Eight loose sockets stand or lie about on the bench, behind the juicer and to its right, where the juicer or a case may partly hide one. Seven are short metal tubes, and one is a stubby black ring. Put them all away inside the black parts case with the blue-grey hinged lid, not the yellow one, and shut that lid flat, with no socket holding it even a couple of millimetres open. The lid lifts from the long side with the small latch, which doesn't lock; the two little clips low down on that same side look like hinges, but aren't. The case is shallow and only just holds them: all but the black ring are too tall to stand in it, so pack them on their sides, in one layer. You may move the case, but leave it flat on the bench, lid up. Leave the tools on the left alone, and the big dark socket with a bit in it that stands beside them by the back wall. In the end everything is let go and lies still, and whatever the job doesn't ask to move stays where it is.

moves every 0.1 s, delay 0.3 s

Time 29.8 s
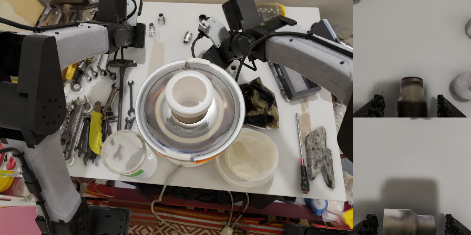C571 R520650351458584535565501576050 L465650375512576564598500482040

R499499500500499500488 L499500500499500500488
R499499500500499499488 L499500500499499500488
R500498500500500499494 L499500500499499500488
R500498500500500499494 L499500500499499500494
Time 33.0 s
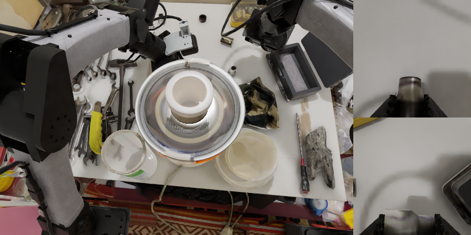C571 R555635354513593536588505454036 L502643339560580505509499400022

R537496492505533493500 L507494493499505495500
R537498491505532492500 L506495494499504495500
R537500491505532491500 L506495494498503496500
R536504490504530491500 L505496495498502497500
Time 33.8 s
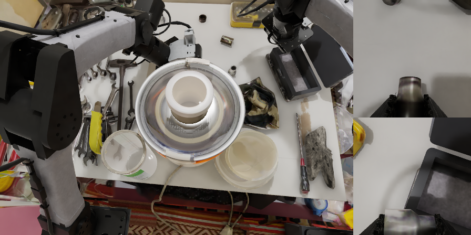C571 R570632352536588531552509415036 L506643334565576495494499400022

R521503491501513492500
R521503491501514492500
R522505491501514491500
R523506490500514491500
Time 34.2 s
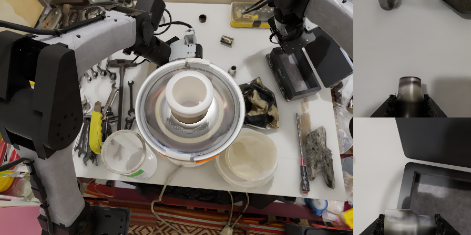C571 R574633351542586527539510408036 L507643334566575494493499400022

R521505490499512491500
R518503491499509492500
R516502492498506493500
R514502492498505493500
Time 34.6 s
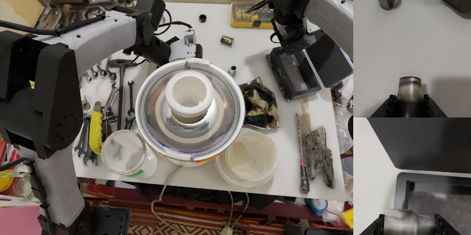C571 R577634351547585526530512405036 L507643334566575494493499400022

R513502492498504493500
R513502492497504493500
R512503493497503494500
R509504494497502496500
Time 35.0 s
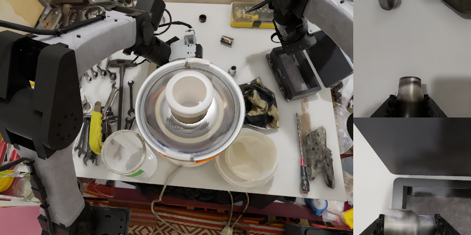C571 R578634350548584525527513405036 L507643334566575494493499400022

R505502497
R501501498
hold
R499501499
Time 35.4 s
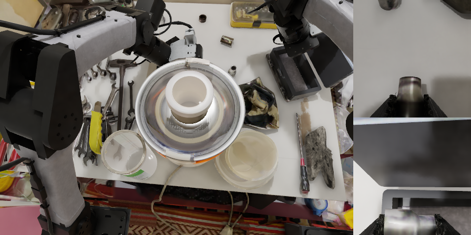C571 R581634349553582522525510404036 L507643334566575494493499400022

R498502500
R498501500
R499501500
hold
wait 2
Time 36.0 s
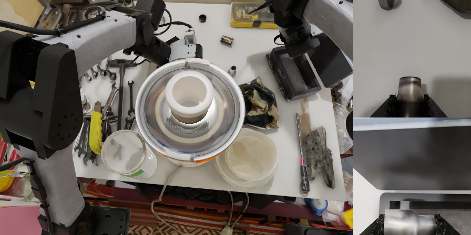C571 R582634349554581521524509403036 L507643334566575494493499400022

hold
R500509498499500499500 L500506500
R502517496499500498500 L500510500
R503522495498500497500 L500513500
R503517499 L499511500
R500510506504500498500 L500509501
R500510508504500497500 L500508502
R500512506503501497500 L500508503
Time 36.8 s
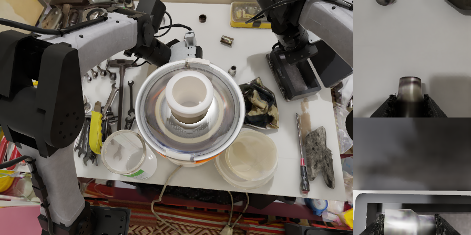C571 R583639345556581516524503403036 L507645333566575493493497400022

R499513505502501497500 L500509502
R498511505502501498500 L500507503
R497509506503500499500 L500507502
R497507507504500499500 L500507503
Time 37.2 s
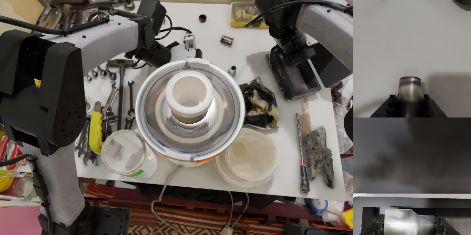C571 R584642346558580516524502403036 L507647333566575492493496400022

R497505507505500500500 L500507502
R497505506504500499500 L500506502
R497505505504500499500 L500504502
R497504504503500499500 L500503502
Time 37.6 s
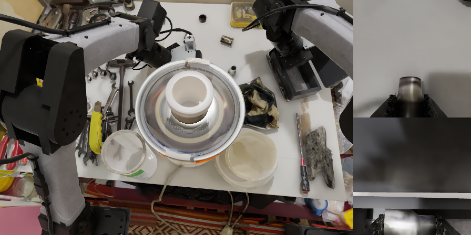C571 R584645346559580515524500403036 L507648333566575493493497400022

R497503504503500500500 L500502502
R497504504503500500500 L500502502
R498504503 L500502502
R498502502 L500501502
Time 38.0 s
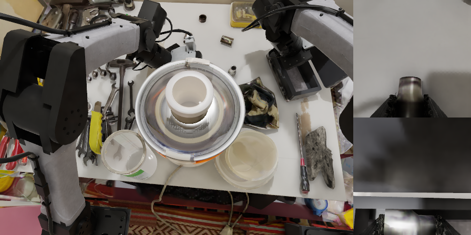C571 R584645346559579516524501403036 L507649333566575493493497400022

R499500501
R499499501
hold
hold
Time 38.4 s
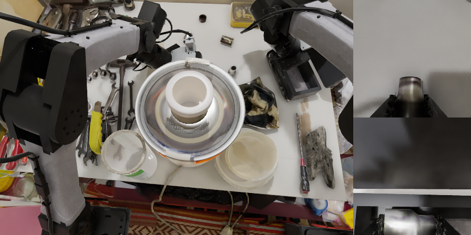C571 R583647347559579517524503403036 L507649333566575494493498400022

hold
R500499500500500500514 L500500500499499500518
R500499500500500500507 L500500500499499500518
L500500500499499500512
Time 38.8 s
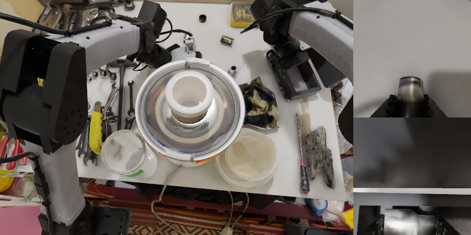C571 R583647347559579518524504403036 L507649333566575494493498400022

hold
hold
hold
hold
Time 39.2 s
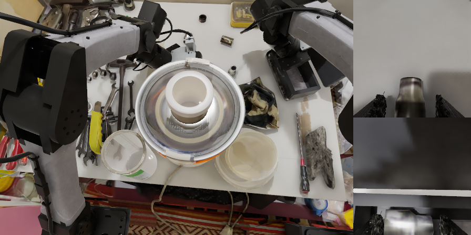C571 R583646347559579518524504403043 L507649333566575494493498400039

R499484500 L494486500
R499468500 L489472501
R498454499499499501500 L485462507501496501500
R498448495498498501500 L483452513504492502500
R491465494494491505500 L481452524507485503500
R483482497491485509500 L480456530509480504500
R475490503491479512500 L480465534508476505500
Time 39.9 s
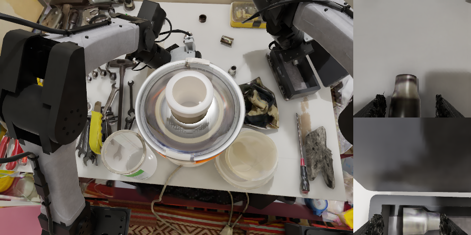C571 R582638350558579521524508403043 L506648333565576493494496400039

R468489509494475515500 L480474536508473505500
R464489515496473517500 L479479537508471504500
R460487520499471518500 L478480537508471503500
R459485522501470518500 L478477540510470501500
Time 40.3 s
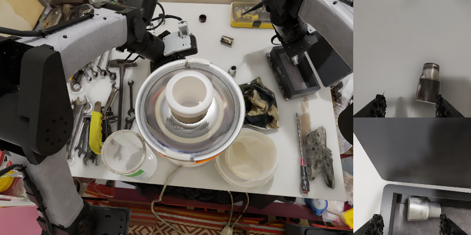C571 R579635350553582521534503406043 L502640339562578506510499401039

R458483524503469517500 L477473541511470500500
R457482525505469517500 L477471541512469498500
R456481525506468517500 L477469541512469497500
R456481525507468516500 L476468540513469496500
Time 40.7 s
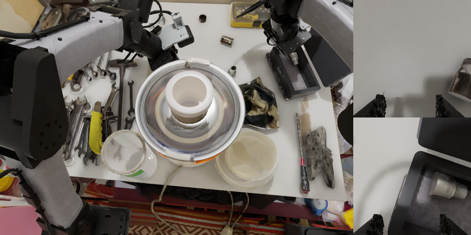C571 R571638353537589525554501416043 L497642346554581521535501406039

R456481524508468515500 L475467540513470495500
R456481523509467514500 L474466539514470494500
R456482522509467514500 L474465539514470494500
R456481521510467513500 L474465537515469493500
